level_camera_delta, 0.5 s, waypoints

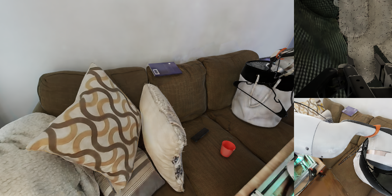R 917 581 1053, -36 93 12, -30 1 -95, 32. Camera 855, 3 56 83, 100 -6 0

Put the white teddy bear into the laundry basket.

R498499502500500500475
